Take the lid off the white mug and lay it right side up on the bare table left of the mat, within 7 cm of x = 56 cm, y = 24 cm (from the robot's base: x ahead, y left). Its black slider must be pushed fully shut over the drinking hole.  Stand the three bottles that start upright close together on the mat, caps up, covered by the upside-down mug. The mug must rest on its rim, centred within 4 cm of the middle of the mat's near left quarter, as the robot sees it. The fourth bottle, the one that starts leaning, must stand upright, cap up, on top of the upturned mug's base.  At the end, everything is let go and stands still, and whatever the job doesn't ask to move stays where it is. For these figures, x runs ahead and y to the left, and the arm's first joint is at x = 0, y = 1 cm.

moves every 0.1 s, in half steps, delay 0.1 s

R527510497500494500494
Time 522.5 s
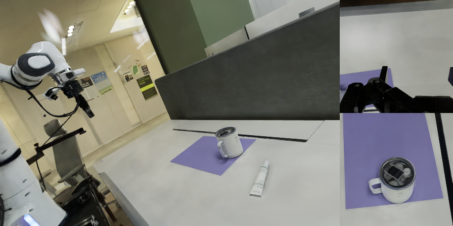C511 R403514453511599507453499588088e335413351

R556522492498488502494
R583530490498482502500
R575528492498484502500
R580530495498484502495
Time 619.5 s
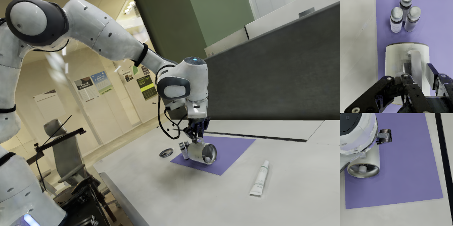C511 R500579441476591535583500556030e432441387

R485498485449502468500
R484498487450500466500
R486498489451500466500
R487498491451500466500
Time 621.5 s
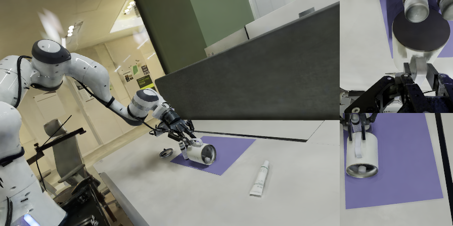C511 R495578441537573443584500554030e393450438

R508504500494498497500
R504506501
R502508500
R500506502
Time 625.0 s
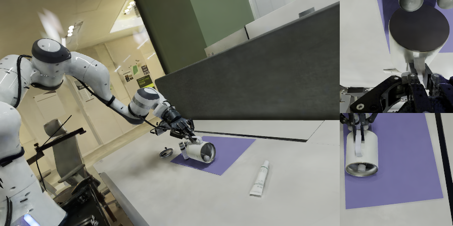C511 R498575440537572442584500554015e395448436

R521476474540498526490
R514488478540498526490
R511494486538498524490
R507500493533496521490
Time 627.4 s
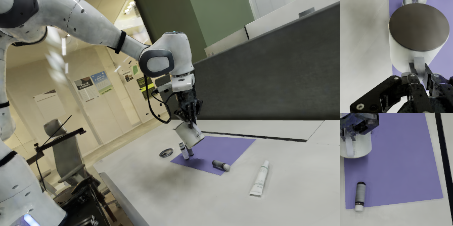C511 R501559431483597520583503556015e418426390

R490488551551504530490
R488502563549504530490
R486514571545504529490
R488526573536504523490
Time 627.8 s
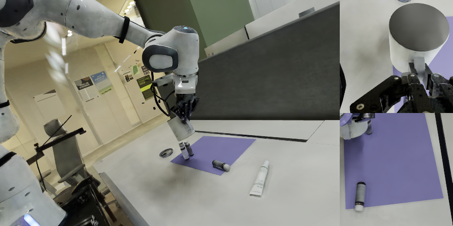C511 R495552436468585543582502557015e421427384

R491530570527504517490
R496530562522506512490
R500526555519506510490
R504522545515506509490
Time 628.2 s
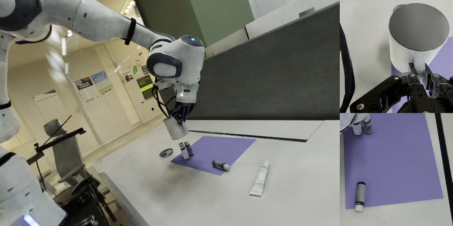C511 R491554444462577551581502558015e424430383

R507520536513508507490
R508518532513508507490
R508520530513508507490
R507520530513508507490
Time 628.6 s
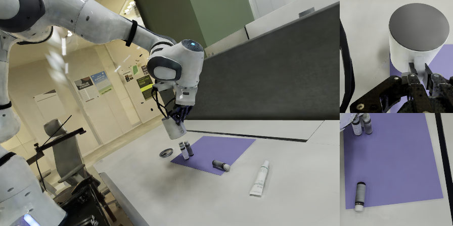C511 R489555448460575553581502558015e425431384

R507522530511508506490
R508522524511506506490
R511520518509506506490
R513518515509508506490
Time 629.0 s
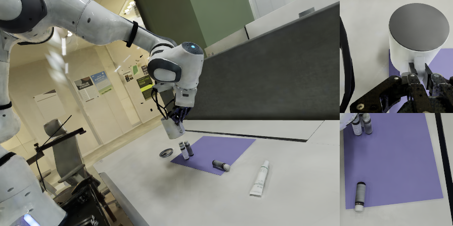C511 R488555450459573555581501558015e425431384

R516518513507508505490
R516516513507508505490
R516516513507508505490
R514516511507506503490
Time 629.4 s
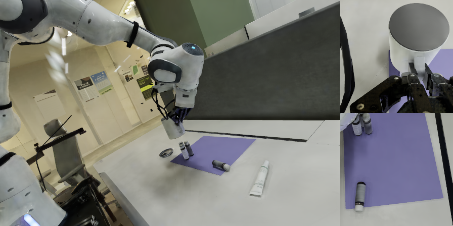C511 R488556450459572556582502557015e426432384

R513514509506504503490
R509508506
R505502505
R501496504
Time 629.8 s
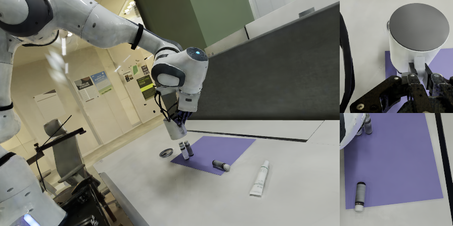C511 R489558451460570559583501555015e428434384

R498494502
R496494499
R496496497
R494498497
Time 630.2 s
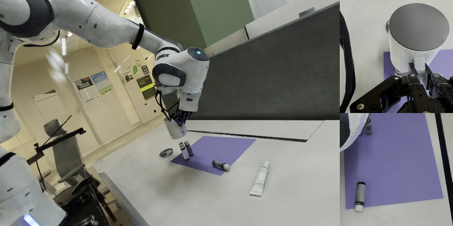C511 R490558452460570559583501556015e429435384

R496498497
R494510497
R494520497
R494528497
R496528497
R496532497
R500532498
R503534496497500495490
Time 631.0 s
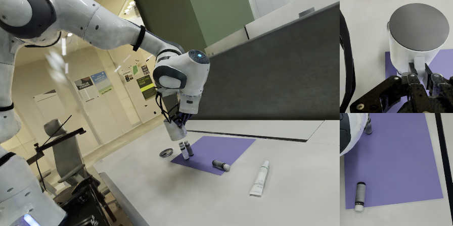C511 R489560452458569559583502556015e429436384

R505534497
R507536497497502495490
R508534500497502495490
R508528500497502495490
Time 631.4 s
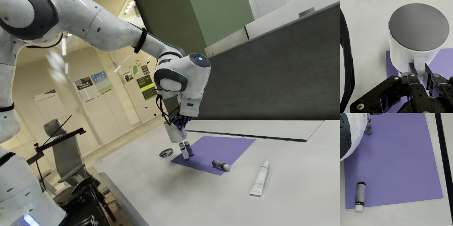C511 R488562452458569559583503556015e430437384

R510524500497502493490
R512520500497502493490
R512518502497502493490
R510518502497500493490
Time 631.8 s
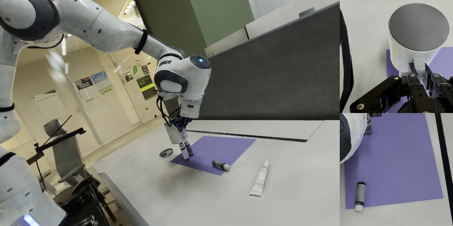C511 R488563451458569559583503556015e430437384

R506516503
R504512503
R502506502
hold
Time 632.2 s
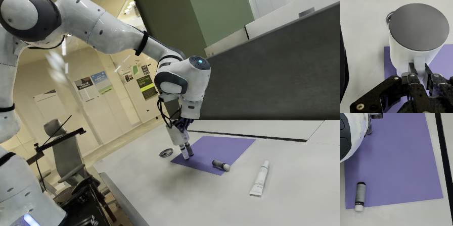C511 R489565452460571558583501556015e431438385

hold
R503498496
R501498496
hold
hold
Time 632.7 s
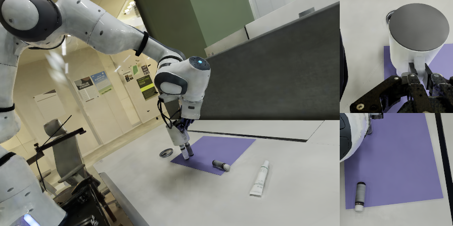C511 R489566452460571558583501556015e431438385

hold
R502506502
R503516505
R505532505
R505546505
R506558503
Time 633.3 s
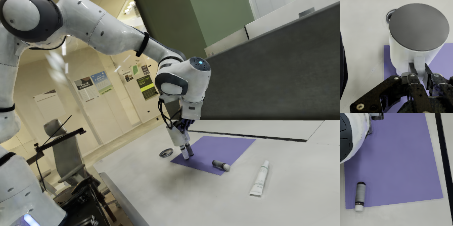C511 R489567452460571558583501556015e431439385

R506566503
R506566503
R507562505
R507550505
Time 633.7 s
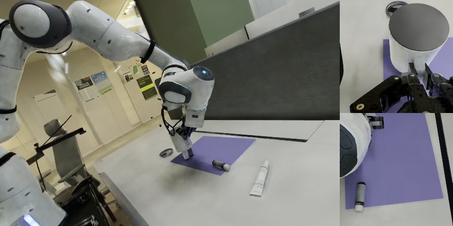C511 R489575452460571557583501556015e434444386

R505540505
R506534503
R504528503
R504524503
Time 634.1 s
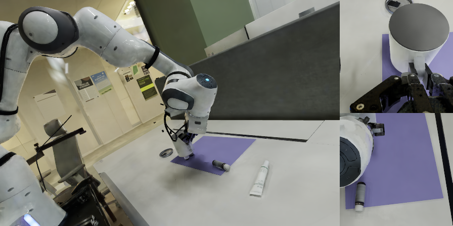C511 R489581452460571558583501556015e437448386

R502524502
R502524502
R500524502
R500522502
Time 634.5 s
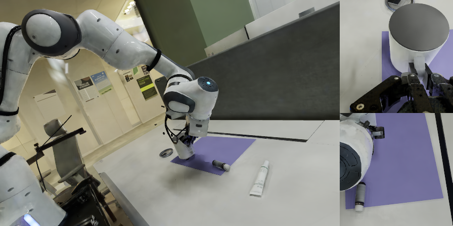C511 R489584452460571558583501556015e437450386

R500516502
R502510502
R502508502
R504506503
